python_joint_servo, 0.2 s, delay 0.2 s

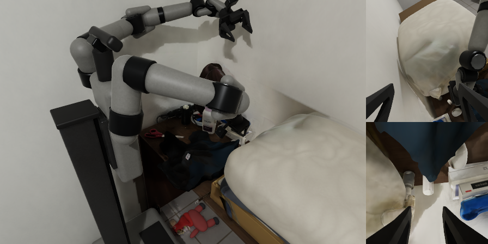R joints -75 47 -86 -93 -54 -18 -45, 501 -169 142, 44 -7 -89, 16 99 0, 35. L joints -97 23 -60 -59 60 -3 -77, 507 -83 565, -9 -87 -48, -90 28 -34, 75. Camera -196 -680 763, 48 67 -56, 82 -58 0
right.servo_j([-1.309, 0.815, -1.503, -1.627, -0.940, -0.308, -0.782])
right.gripper.move(0.035)
left.servo_j([-1.690, 0.407, -1.039, -1.023, 1.048, -0.047, -1.342])
left.gripper.move(0.075)

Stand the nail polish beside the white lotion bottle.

right.servo_j([-1.287, 0.796, -1.499, -1.601, -0.950, -0.309, -0.771])
right.gripper.move(0.037)
left.gripper.move(0.076)
